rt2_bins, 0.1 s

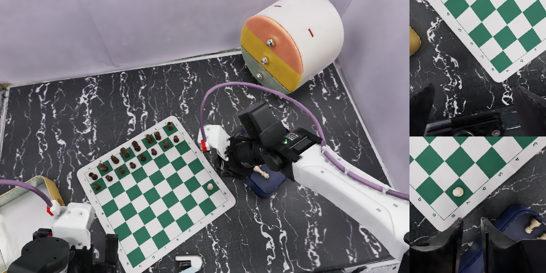R 329 -81 97, 15 65 -75, 95 -29 -6, 22. L 182 229 153, 55 -14 -82, -25 -97 -1, 93. Camera 144 2 754, 39 -7 -92, -18 -98 0

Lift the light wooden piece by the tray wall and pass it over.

0 130 119 131 136 127 149 193 128 128 128 128 128 128 0
